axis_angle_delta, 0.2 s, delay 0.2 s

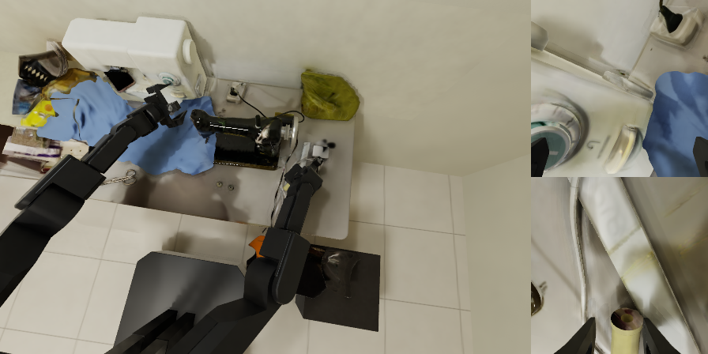R 573 -445 13, 20 23 -95, -54 -79 -30, 32. L 771 12 145, 85 -32 -42, -52 -45 -72, 100. Camera 328 -378 891, 27 4 -96, 15 -99 0

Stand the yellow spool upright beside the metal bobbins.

right position: 0.0 -0.1 0.6; rotation: -0.33 0.93 0.18 0.6; gripper: 3.3
left position: 0.0 0.0 0.0; gripper: 10.0
